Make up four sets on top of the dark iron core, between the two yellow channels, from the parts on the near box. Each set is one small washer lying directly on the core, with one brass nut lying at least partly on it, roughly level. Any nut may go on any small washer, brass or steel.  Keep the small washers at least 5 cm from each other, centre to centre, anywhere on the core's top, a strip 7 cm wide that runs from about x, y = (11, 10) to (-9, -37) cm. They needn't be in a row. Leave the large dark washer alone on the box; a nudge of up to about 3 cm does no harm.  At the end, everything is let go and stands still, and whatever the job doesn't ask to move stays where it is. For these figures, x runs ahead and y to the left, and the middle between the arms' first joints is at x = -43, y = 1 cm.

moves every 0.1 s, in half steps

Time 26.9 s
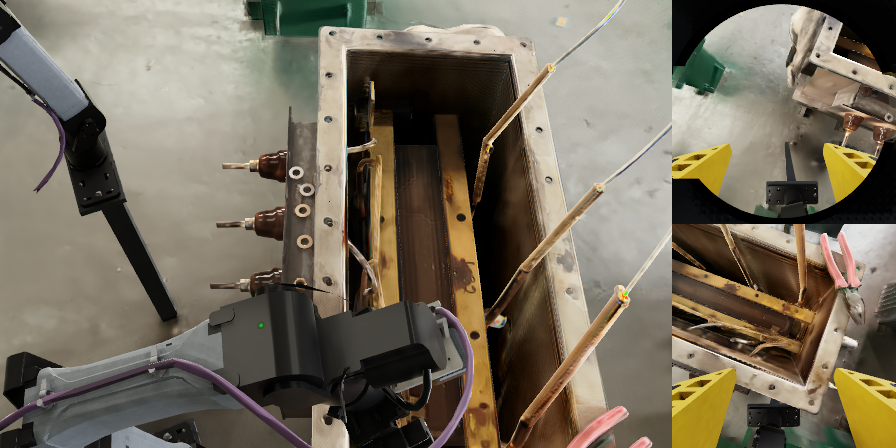C559 R515682308543589515535499406093 L452681474542589517538500407093

R490502518500502500500
R482506537500504500500
R470510559500508500491
R465506564500514498491
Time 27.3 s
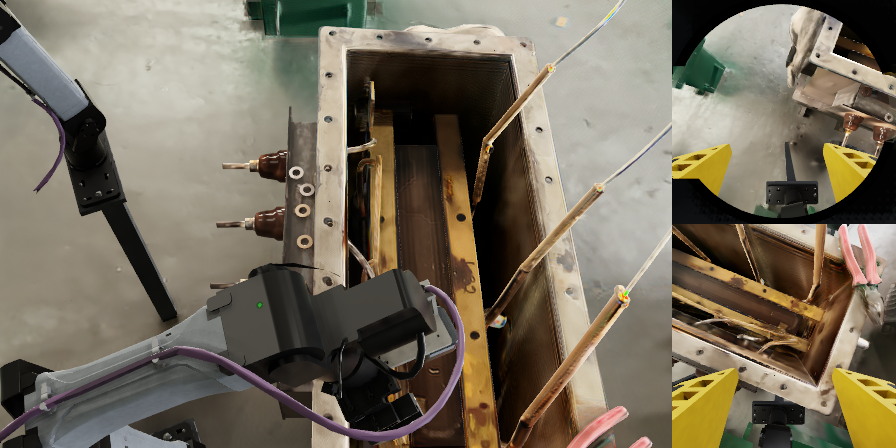C559 R512684314540590515538499407090 L452681474542589517538500407093

R465500564501520494490
R470500559504524493495
R472504558504528493492
R474506558504528491495
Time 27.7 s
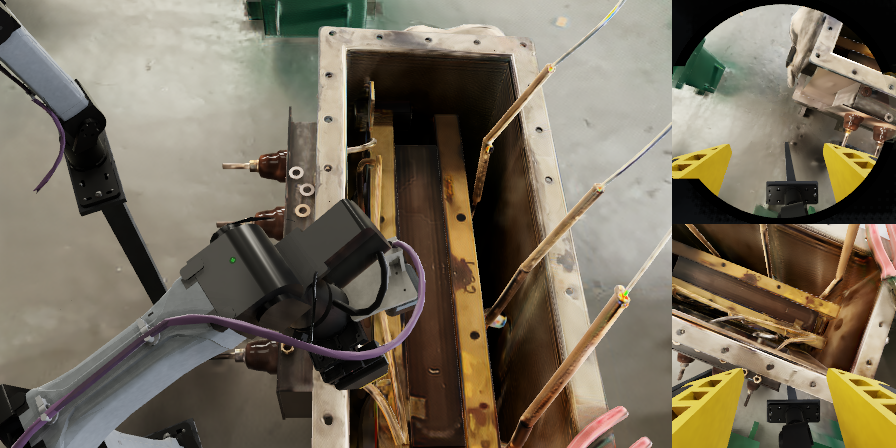C559 R504686328540591513535498407077 L452681474542589517538500407093

R474506560504528491492
R478508559504528491495
R480512559504530493492
R482518562501530494494
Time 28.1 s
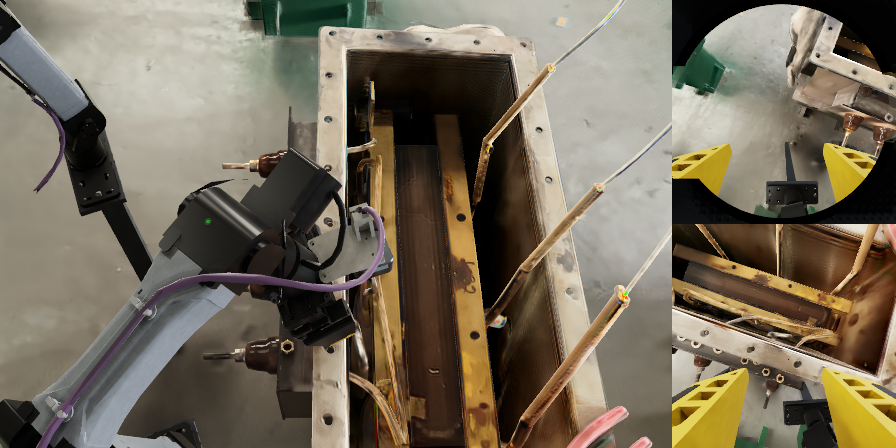C559 R498687338543590512531498405069 L452681474542589517538500407093

R481520564501528494492
R481516564502528492495
R481514564504526491492
R481510566506526491494
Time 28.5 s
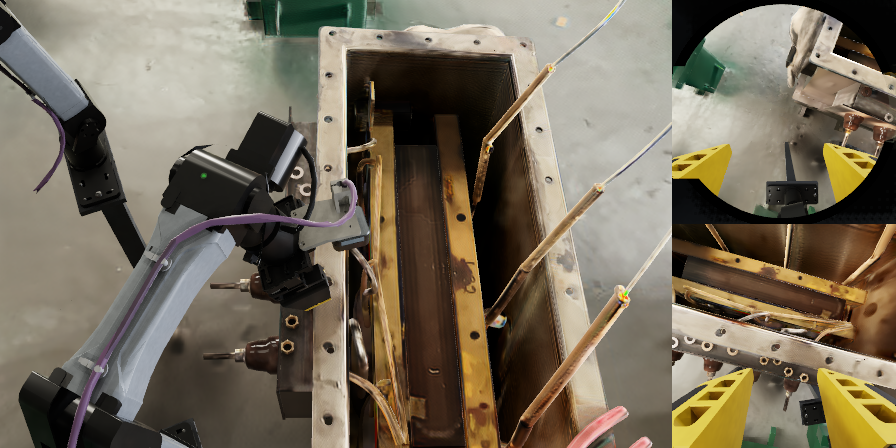C559 R493692349543590506524495403059 L452681474542589517538500407093

R483510566506524489492
R483510566506524489495
R483518566506522491493
R485520566506522491495
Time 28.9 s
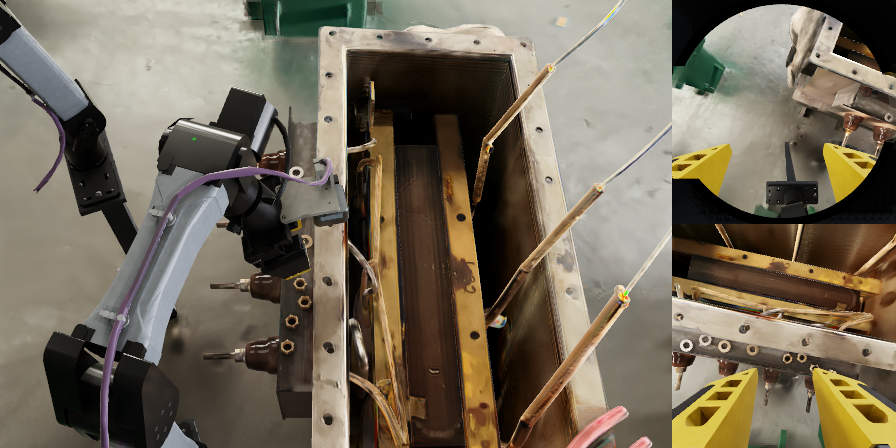C559 R488697361544590503518495402050 L452681474542589517538500407093

R486528562506520491493
R488530559506520491495
R496520542505516493500
R502518533505514493500
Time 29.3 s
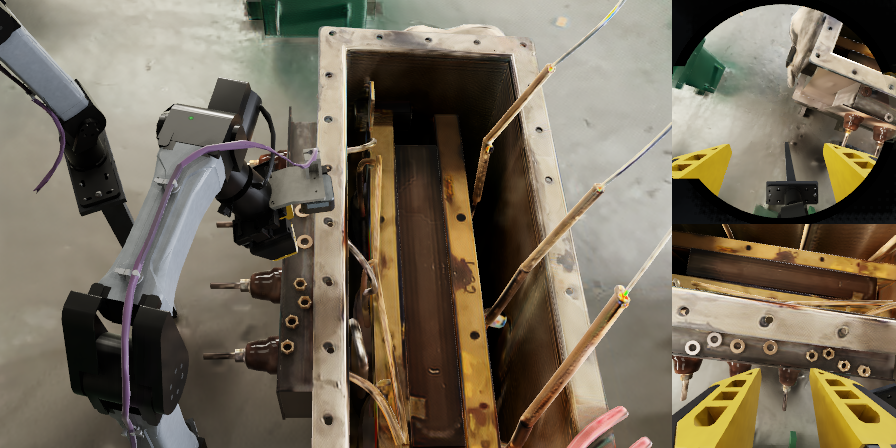C559 R484705370545589500511495401044 L452681474542589517538500407093

R505516525505512493500
R504518523503508495500
R502522519501506496500
R504520513499506496500
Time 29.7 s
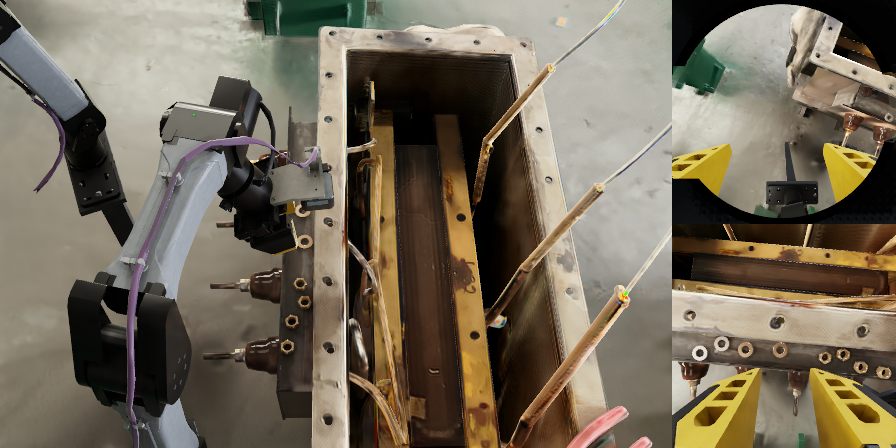C559 R484707374545589502508498400044 L452681474542589517538500407093

R503522507
R502524502
R502528498494502499500
R504528499494502499500
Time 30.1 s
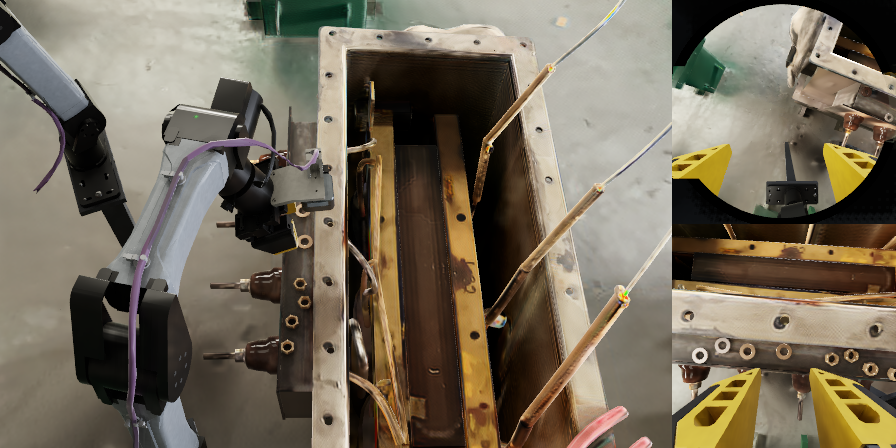C559 R484709375545589502507499400044 L452681474542589517538500407093

R504530499
R504526499494502499500
R503520496494502499500
R503514496
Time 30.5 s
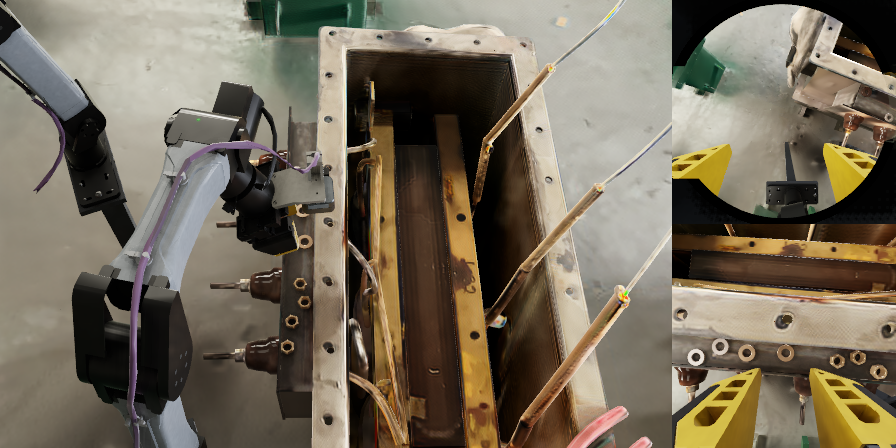C559 R484711376545589503507500400044 L452681474542589517538500407093

R503512495494502499500
R503512495494502499500
R502512492494502499500
R502512492494502499500
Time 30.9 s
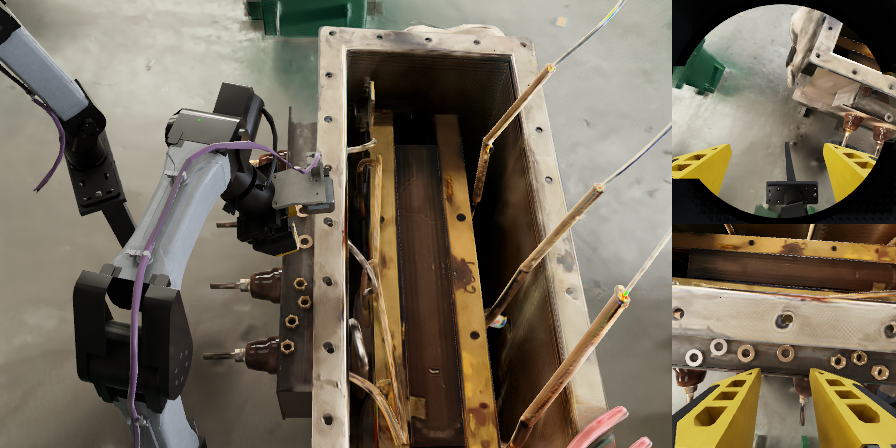C559 R484712376545589502507499400044 L452681474542589517538500407093

R503508495
R503502496
R503498496
R502496498
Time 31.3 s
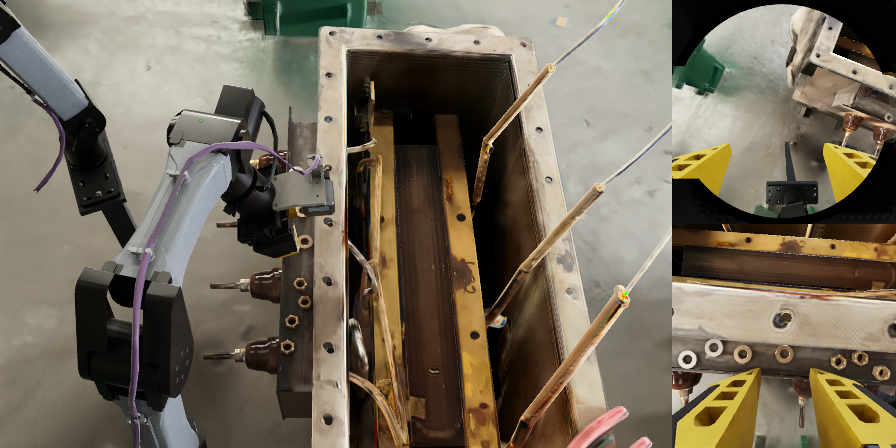C559 R484713375545589501506498400044 L452681474542589517538500407093

R502498498
hold
hold
R509510508500500498494
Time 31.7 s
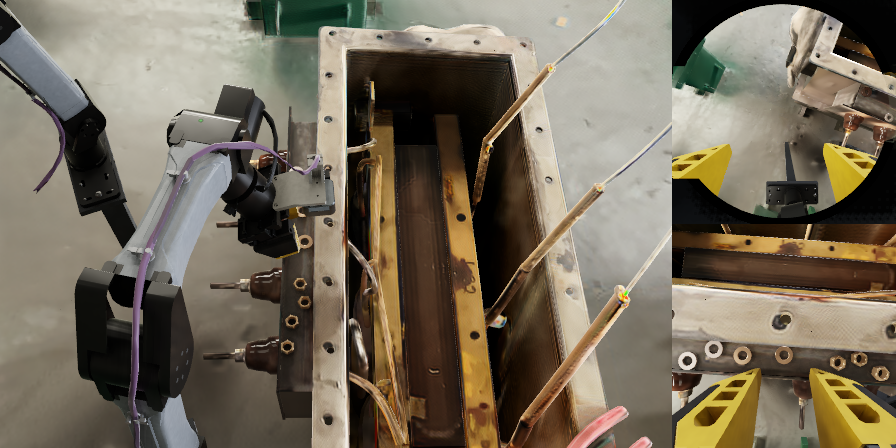C559 R484713375546589500506497400044 L452681474542589517538500407093

R515520515501500496494
R515522515
R512526511499498496500
R513522505
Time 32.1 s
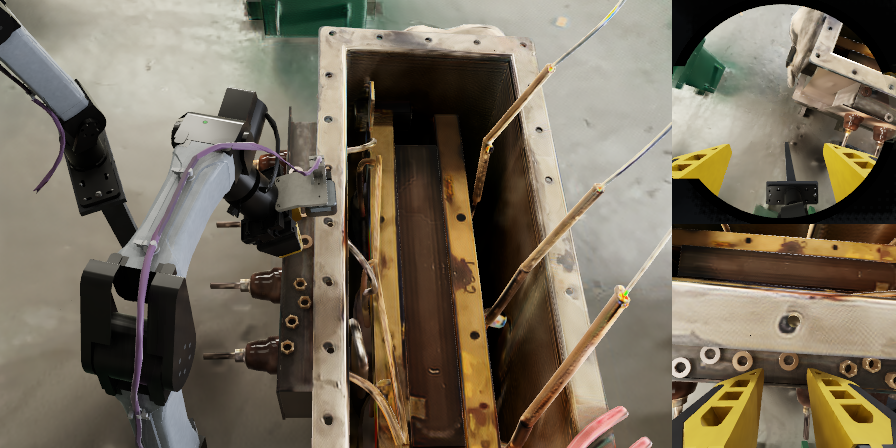C559 R485716377547588500505497400038 L452681474542589517538500407093

R514518501
R514514501
R515512499
R511510498
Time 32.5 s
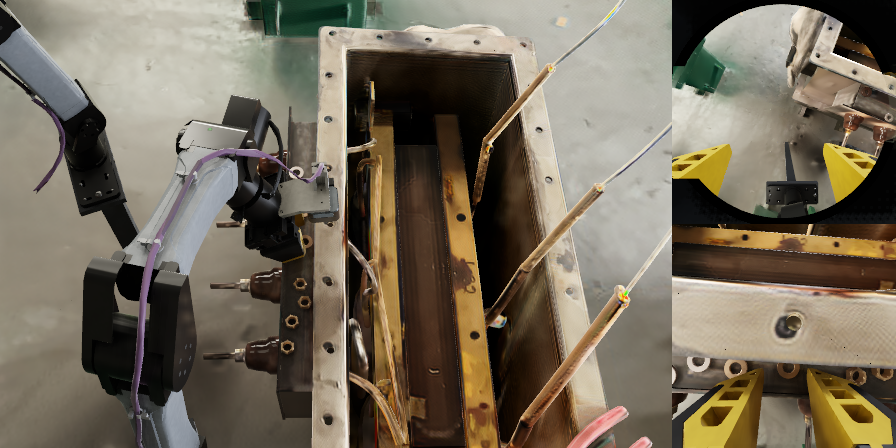C559 R486719376548588499505496400038 L452681474542589517538500407093

R508508500
R507504497
R506506489
R502506488
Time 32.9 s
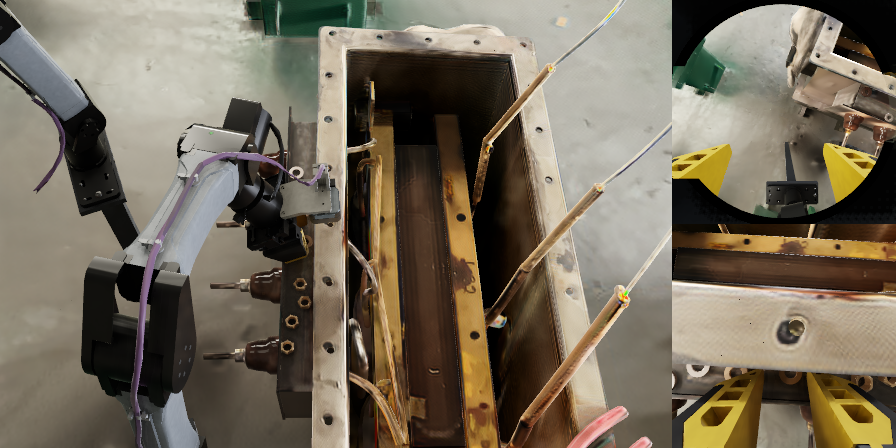C559 R487720377550587501505498400038 L452681474542589517538500407093

R502506488
R502506490
R500506490
R500506490
R500506488
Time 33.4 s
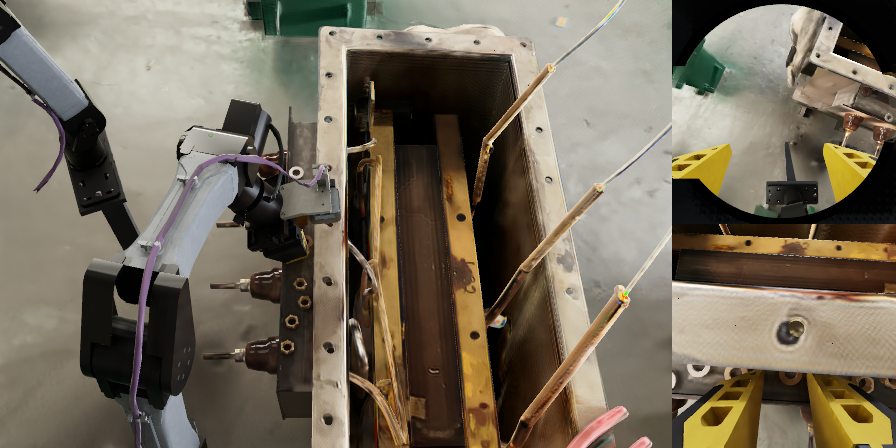C559 R487720377550587501505499400038 L452681474542589517538500407093

R500506490
R500506490
R500506490497498504462
R500506490497498504462
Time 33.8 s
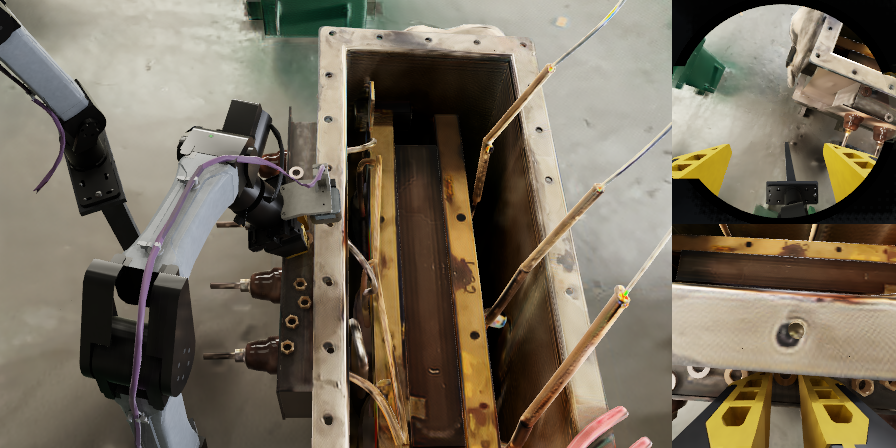C559 R488720377550586502505499400021 L452681474542589517538500407093

R498506489497498504480
R498506489497498505480
R498506489497498505480
R496506489
R498506489
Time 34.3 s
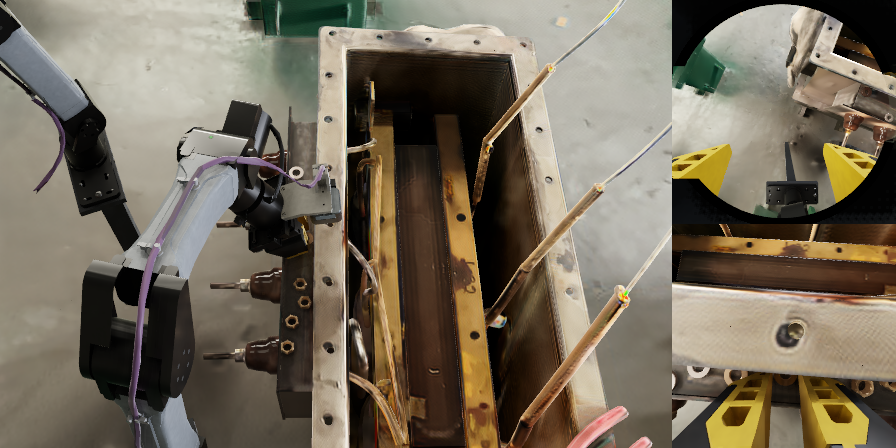C559 R488720377551586502506499400021 L452681474542589517538500407093

R496506491
R496506491
R495506493
R495506493
R495506493
R493506493
R487492493 L508504481500502500500
R479478494 L514508460500506500500
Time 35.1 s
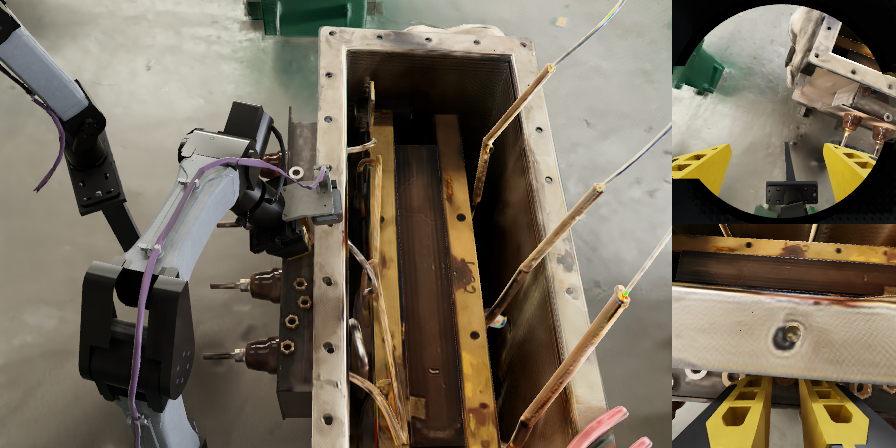C559 R488720376550586502506499400021 L453681472542589516536500407093

R471450494 L520514441500508500491
R462422495498500502490 L519512434500506498491
R469420502 L511502455503500496495
R473414503503500496490 L512498458503498495495
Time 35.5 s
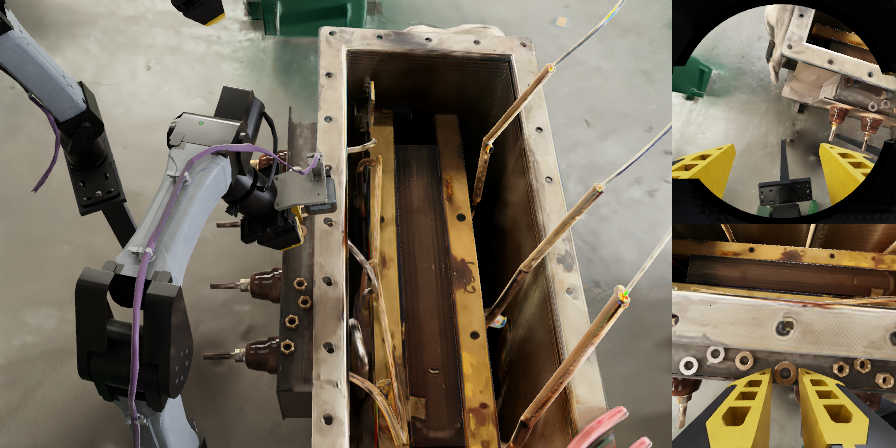C559 R485712376549587501506498400021 L457684462542590512529499404084

R483412495499502494490 L515502456503498495495
R489416494500502492490 L512504458
R506426489500500492490 L513504454503498496495
R525442478495500493490 L518504449503498495495
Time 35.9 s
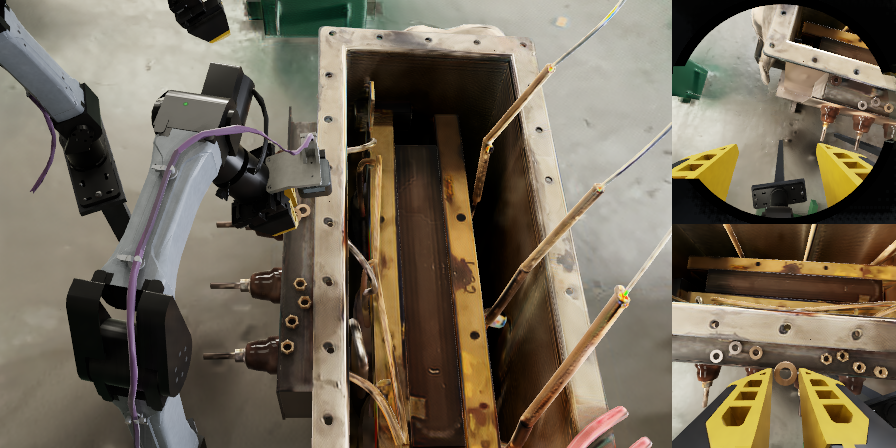C559 R484702375550587503506500400021 L459686453542590510525499403077

R549454471495498497490 L523508435503502495492
R570460467496496497490 L523510433503500495494
R580474465498494502490 L525510436503500495492
R575482470501490504490 L527512438503498496495
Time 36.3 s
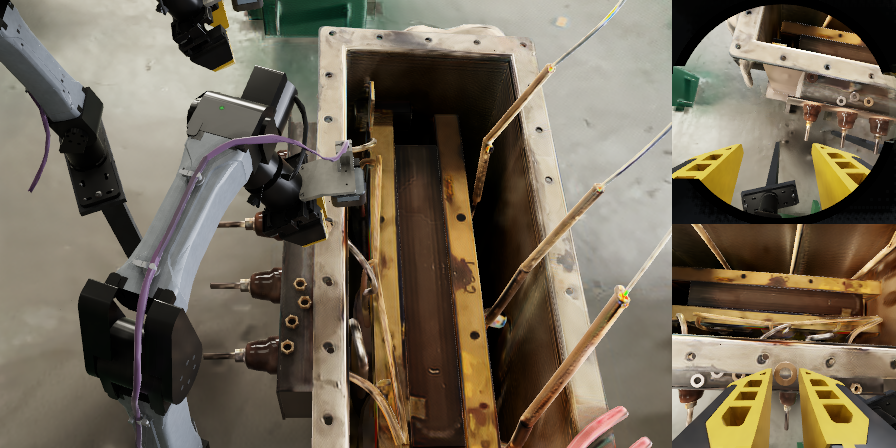C559 R496700369549587496504493400021 L463687440544589508518499402067

R569488479507486504490 L530518439502498498493
R566494485510484502490 L535524438502498498495
R567500491513484498490 L535524438502500498492
R570502496515484497490 L535522438502500498494
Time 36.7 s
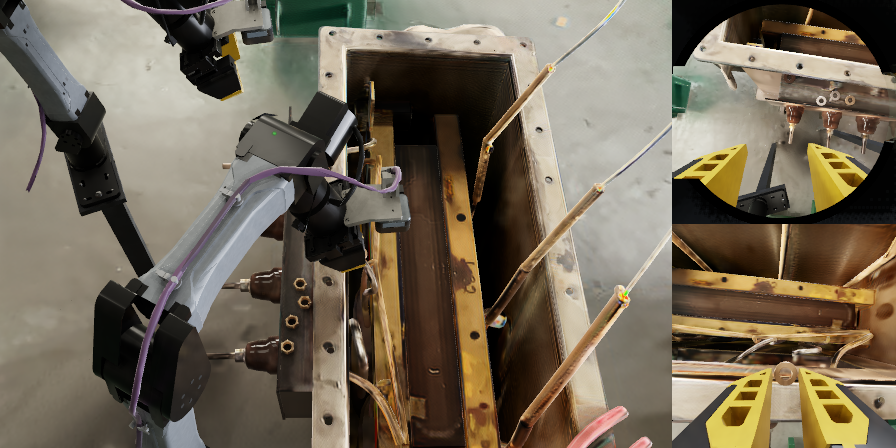C559 R508704361544590494506490401021 L467691427544590505513499401058

R570506498515484495490 L535522436502500498493
R569508499518484493490 L538522434503500496495
R566512499518486491490 L538518434503500495493
R563516500518486491490 L539514434501502494495
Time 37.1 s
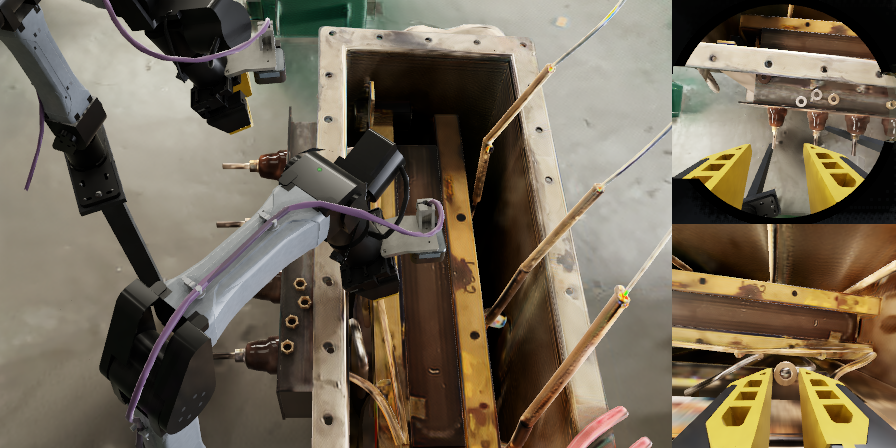C559 R517713355541591494509490401021 L471696415542590504509500400049

R561520502518486489490 L541512435502502492492
R560522504519486487490 L544510433502502492494
R558528507519486487490 L544512431502502492493
R557528511519486485490 L545514429500502492500
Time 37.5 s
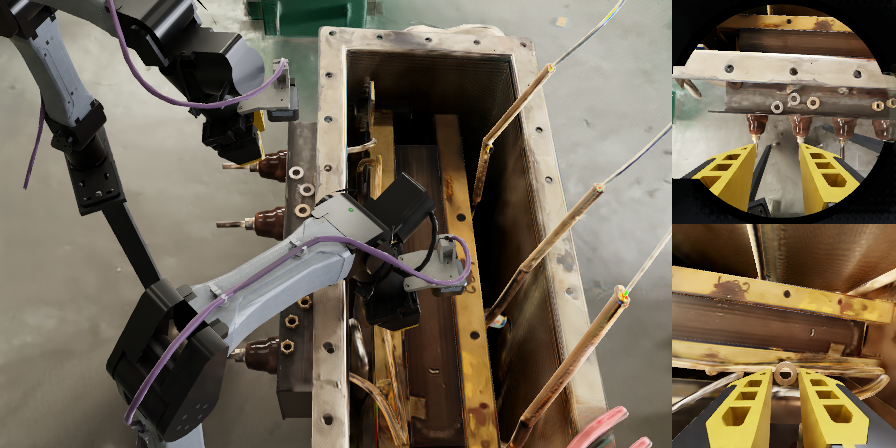C559 R523723349538592495511490401021 L475700405542591502504501400041

R557532519520488483490 L544520433500502492493
R556532525518490483490 L541522439500502492495
R549516532517492485490 L535510456500500492500
R546518536515492487490 L533510466500500492500
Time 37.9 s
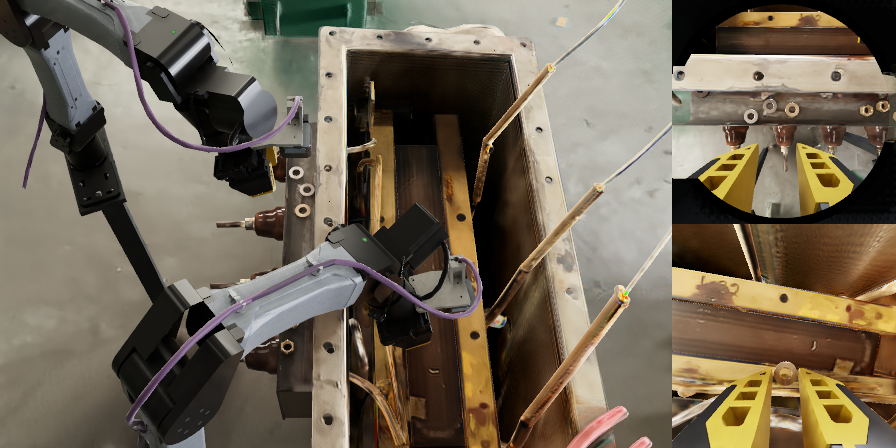C559 R528731347540592499514493401021 L479706394542591500500500400035

R540522536514494489490 L530510471500500490500
R535528531512494490490 L528514473502500492500
R533524529510496490490 L525516476501500494500
R531510531510496490490 L520516483
